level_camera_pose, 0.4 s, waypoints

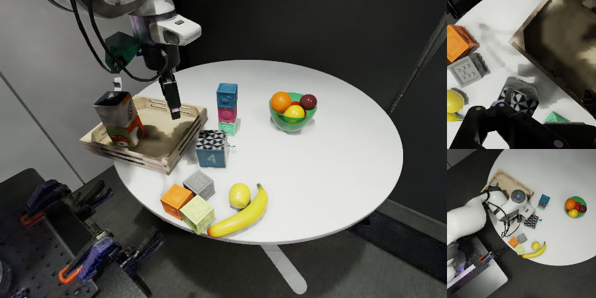R -138 308 476, -1 100 0, -35 0 94, 88. Camera 478, -2 69 73, 100 3 0
R466577369499600500465500594088

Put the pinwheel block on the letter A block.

R486589366500600501508499600088
